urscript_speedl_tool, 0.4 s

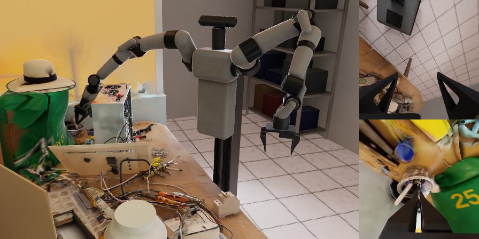R -537 638 1712, -43 90 -11, -11 -17 -98, 4. L 363 543 1160, 0 100 0, 97 0 -25, 89. Base. Camera 713, 0 34 94, 100 0 0

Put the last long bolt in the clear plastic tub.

speedl(in_tool([-0.015, 0.000, 0.041, -0.01, -0.02, 0.01]), a=5) # right
rq_move(255) # right
speedl(in_tool([0.000, 0.000, 0.000, 0.00, 0.00, 0.00]), a=5) # left
rq_move(3) # left
set_base([0.000, 0.000, 0.000])
